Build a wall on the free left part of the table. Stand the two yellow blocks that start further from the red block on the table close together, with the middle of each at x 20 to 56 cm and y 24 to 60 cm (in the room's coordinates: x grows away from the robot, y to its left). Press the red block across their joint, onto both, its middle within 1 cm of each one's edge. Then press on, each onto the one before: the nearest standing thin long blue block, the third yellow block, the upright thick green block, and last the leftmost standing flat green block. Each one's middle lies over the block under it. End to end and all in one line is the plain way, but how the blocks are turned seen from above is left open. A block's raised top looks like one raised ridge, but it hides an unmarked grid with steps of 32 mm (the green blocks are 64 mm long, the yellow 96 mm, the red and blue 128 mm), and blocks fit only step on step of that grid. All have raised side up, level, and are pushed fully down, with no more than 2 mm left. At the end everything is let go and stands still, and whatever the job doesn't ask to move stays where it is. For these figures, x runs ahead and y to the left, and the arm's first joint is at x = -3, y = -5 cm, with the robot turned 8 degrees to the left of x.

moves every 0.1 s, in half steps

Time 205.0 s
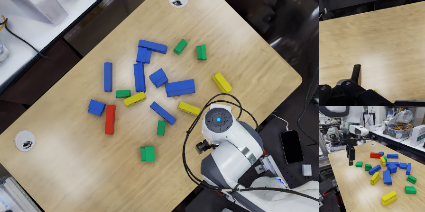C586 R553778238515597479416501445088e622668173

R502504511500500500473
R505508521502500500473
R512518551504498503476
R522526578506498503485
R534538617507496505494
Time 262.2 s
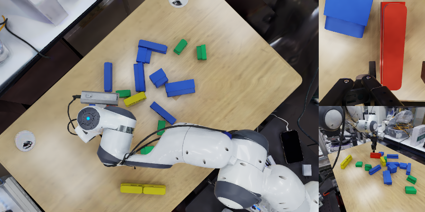C586 R450814257500600499600500493056e559709224

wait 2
R502496500
R502496498
R504498499
R504498499
R504498499
R502498498
R502498498
R502498498
R502498498
R502498498
R502498498
R502498498
R502498498
R502508502500500500493
R499518506500500500493
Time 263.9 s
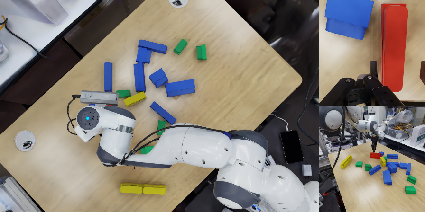C586 R450814258500600500600499493051e558710224

R496544510500498500500
R494568509
R491586507
R485594506
R481586505501496506500
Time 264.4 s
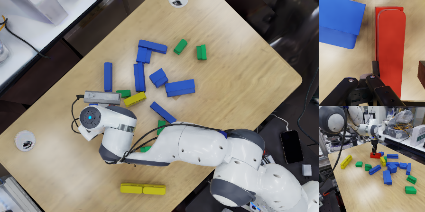C586 R452823258503600499600497493049e557713225

R481574505501496506500
R479556505501496506500
R485552504501496504500
R485552504
R487552504
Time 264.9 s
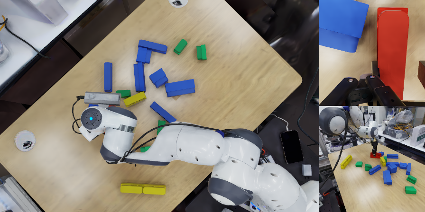C586 R451826259502600500600498494049e556715225

R487552504
R487550504
R489550504
R489550504
R489550504
R489550504
R489542504
R489534504
R489512504
R489488504
R489466504
R489442504
R492432501
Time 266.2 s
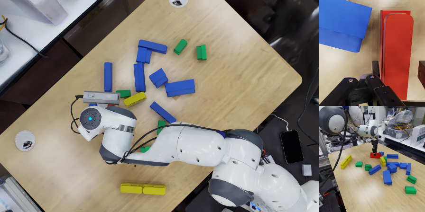C586 R450822260502600502600499493049e556713225

R494432497
R495448493495498503500
R497466493493498503500
R499486492491498503500
R501498492492498501500
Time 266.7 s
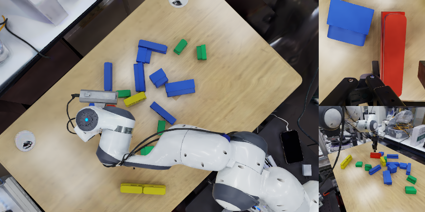C586 R450813260501600503600499493049e558709223

R499502492492498501500
R497502491491496503500
R495502491493496503500
R495502493493496503500
R497504493493498503500
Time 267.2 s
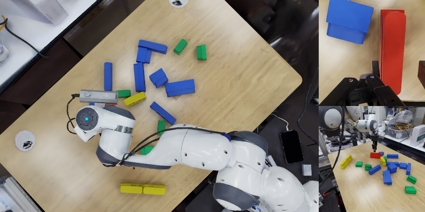C586 R450813259501600502600499494049e558709223

R499504496
R498506498
R498508500
R498506500
R496504499
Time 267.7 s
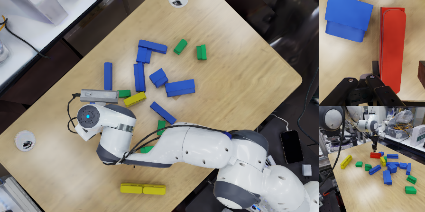C586 R450813259501600500600499494049e558709224

R496502499
R496500501
R496498501
R495498503
R495498503
R495498503
R495498503
R495500503
R498500502
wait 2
R496512501
R493524503
R493550503
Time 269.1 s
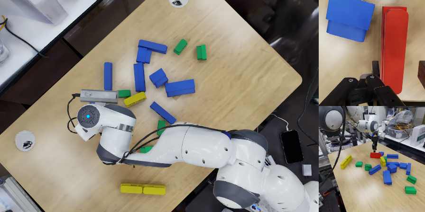C586 R449815259500600499600500494049e558710225

R491570505
R493582505
R495584505
R497572508
R499558508506498499500
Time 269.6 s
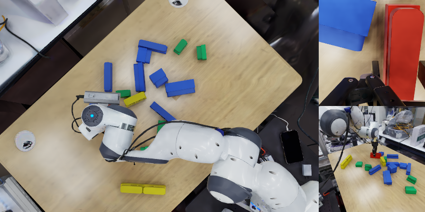C586 R449828258500600497600500494049e555716226

R498538510506498499500
R500524510506498499500
R498512510506498499500
R498506510506498499500
R498502510506498499500
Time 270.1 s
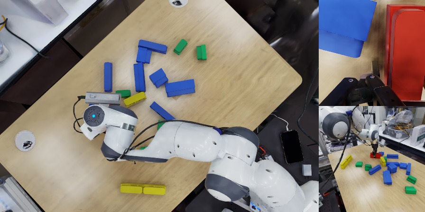C586 R449832258500600497600500494049e555719227

R500502510506498499500
R500504510506498499500
R501504508
R499502504
hold
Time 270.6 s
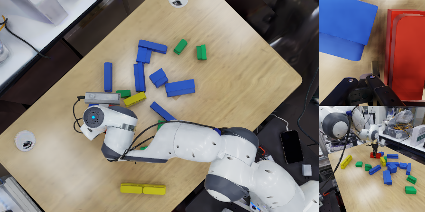C586 R449832259500600500600500496049e554719226

hold
hold
hold
hold
R500502500500502500460
R500502500500502500460
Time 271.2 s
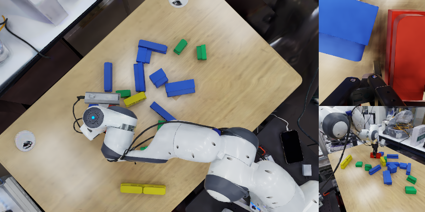C586 R449832259500600500600500495041e554719226

R500500500500502500460
R500500500500500500464
R500500500500500500469
R500500500500500500469
R500500500500500500469
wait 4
R500488500
R500476500
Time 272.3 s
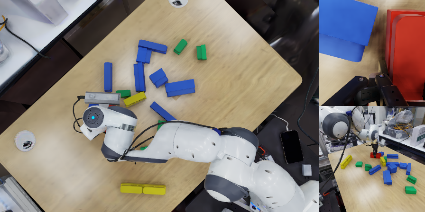C586 R449832259500600500600500494032e554719226

R500444500
R503414496
R513370484498508498490
R525338470497518495490
R550348427495544495490
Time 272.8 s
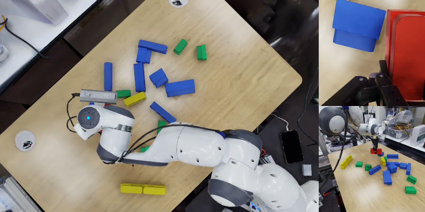C586 R446817260497600502599503489032e556712224

R574370388493566495490
R597420359493584493490
R611460347493592491490
R611484349497596493490
R609494361499600496490
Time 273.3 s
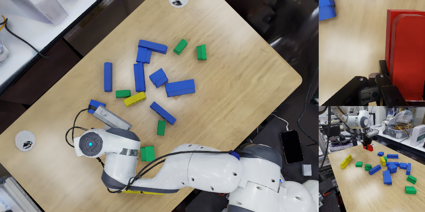C586 R452804240499600500584501446032e563696214

R610494370499600496490
R609490375500602498490
R609486373500602498490
R608486367500602498490
R611486362500594498490
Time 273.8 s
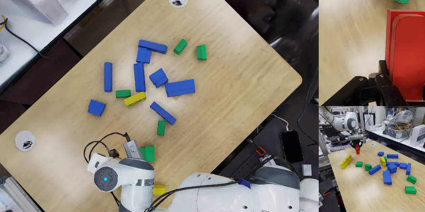C586 R465805213500600499530500405032e571684201

R612488358500588498490
R607502371500564500490
R603514385502542500490
R590536415500522500490
R576554439500512498490
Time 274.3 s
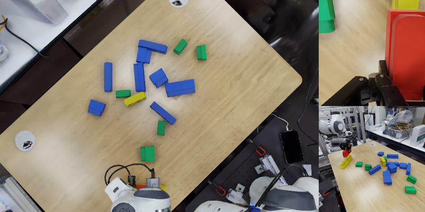C586 R476807191499600500499500400032e577678191

R560560469500508498490
R545560487
R533550499
R524542504
R519526505
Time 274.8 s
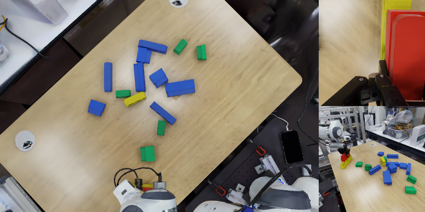C586 R482817186499600500496500400032e575679191

R520516503
R518508503
R518504501
R518502503
R520502503
R518502503
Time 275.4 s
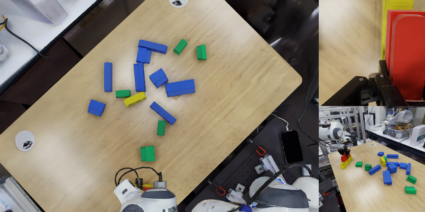C586 R482819186500600500496500400032e574679191

R516500502
R510498502
R506494501
R504492503
R502492502
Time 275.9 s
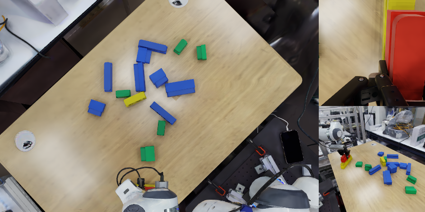C586 R484819187500600500496500400032e575679191

R502494500
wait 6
R496506499
R496510499498500500490
R496514499
R494518499
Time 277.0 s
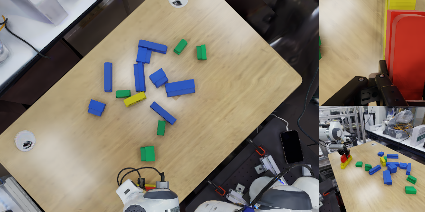C586 R484818187500600501496501400032e576678191

R492524499
R488528498
R486532498
R482534497
R484534498
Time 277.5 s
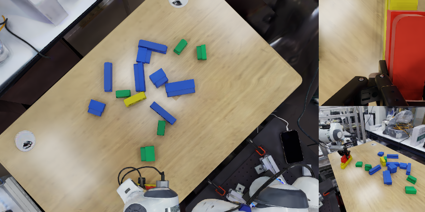C586 R484821187500600500496500400032e574679191

R486534498496500499490
R488534498
R492538497494500497490
R494544497495500495490
R496548497495500495490
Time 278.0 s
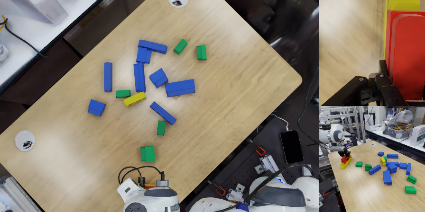C586 R484823187500600500495500400032e573680192

R496548497495500495490
R499552496495500495490
R501558496493500493490
R503564494493500493490
R505570495493500493490
R500500500500500500490
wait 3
R500500500500500500524
R500500500500500500524
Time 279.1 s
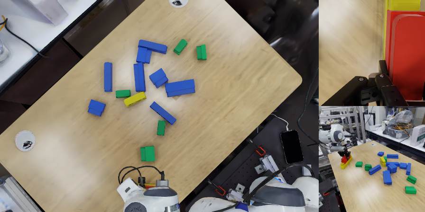C586 R484823187500600500495500400036e573680192

R500500500500500500524
R500500500500500500516
R500500500500500500507
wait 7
R500488500
R500476500
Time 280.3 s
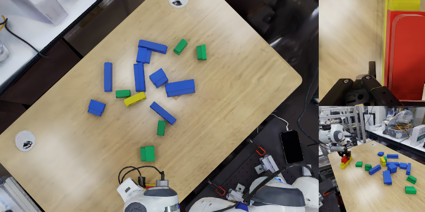C586 R484823187500600500495500400056e573680192

R500444500
R504414503
R514382527498502498500
R522360552499504496500
R535386601499512496504
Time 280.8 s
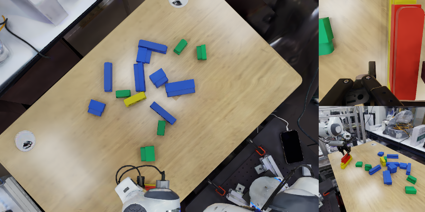C586 R484808192498600501491501400057e581675189

R543420636497520495500
R550464658494530497500
R555496667492538497500
R553514666492542497500
R547518661492544497500
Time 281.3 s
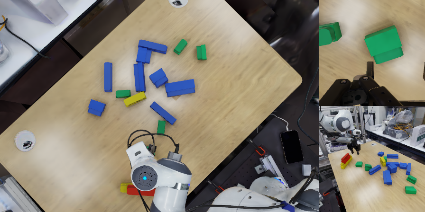C586 R491800220499600503471503404060e589672190

R540522658492546499500
R532526659492548501500
R522528655492544501500
R514528652494542501500
R507532637494534501500
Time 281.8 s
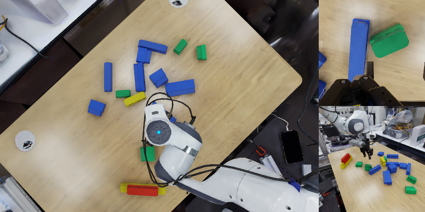C586 R503803254501600503444503417060e588674199

R501536622494526501500
R496546592494516501500
R491552571494508501500
R483552544493502503500
R480548525
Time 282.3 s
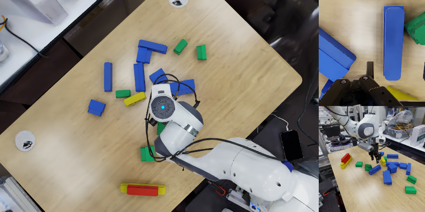C586 R506809269501600502435502424060e584678207

R480534513495498503500
R482522509
R482512509
R484508510
R485508508
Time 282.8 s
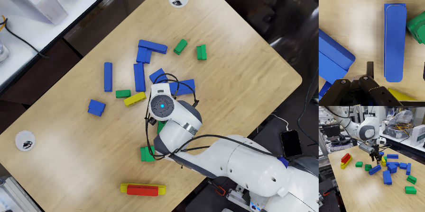C586 R505812269501600501435502424060e583680209

R485510508
R487510506
R489508504
R493506503
hold
